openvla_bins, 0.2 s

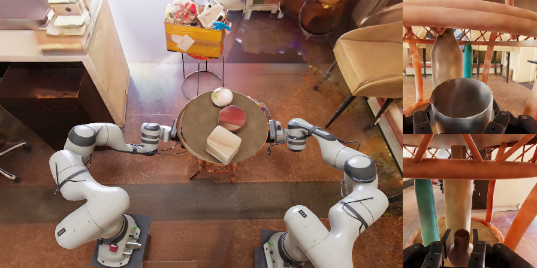R 265 14 1391, -99 -1 17, 9 -87 49, 33. L -8 38 1368, 98 21 -6, -21 82 -54, 71. Camera 1568, 2 -50 -86

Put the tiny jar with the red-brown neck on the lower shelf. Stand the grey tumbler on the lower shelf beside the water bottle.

113 134 141 126 135 127 0 146 138 136 129 130 131 89
